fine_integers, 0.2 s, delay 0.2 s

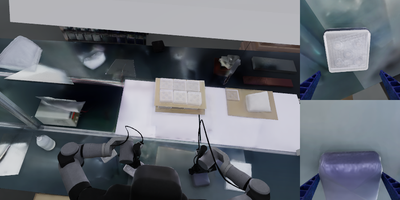R 254 -326 39, -5 -1 -100, 22 -98 0, 103. L 243 108 128, -3 -8 -100, -45 -89 9, 103. Camera 25 0 1352, 49 3 -87, 9 -100 2
25385,-32610,3943,31140,3468,-862,10322,24312,10793,12792,29702,-7171,-199,10259

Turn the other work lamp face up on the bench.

25396,-31875,5890,31185,3619,1490,6210,25787,14193,11707,29518,-8023,-282,10340
